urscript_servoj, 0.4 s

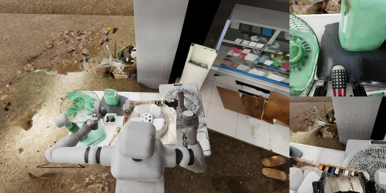R joints -4 33 9 -131 53 65 -8, 455 -226 271, 79 33 -52, 29 -94 -15, 70. L joints -8 67 44 -103 -76 14 27, 460 358 39, 73 -3 -69, -3 -100 0, 45. Camera -157 -31 1347, 51 0 -86, 2 -100 1
servoj([-0.0636, 0.5682, 0.1613, -2.2935, 0.9195, 1.1386, -0.1464]) # right
rq_move(0) # right
servoj([-0.1471, 1.1690, 0.7756, -1.7997, -1.3307, 0.2390, 0.4790]) # left
rq_move(92) # left

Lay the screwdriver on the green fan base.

servoj([-0.1691, 1.1360, 0.7857, -1.7571, -1.3073, 0.2517, 0.4564]) # left
rq_move(199) # left
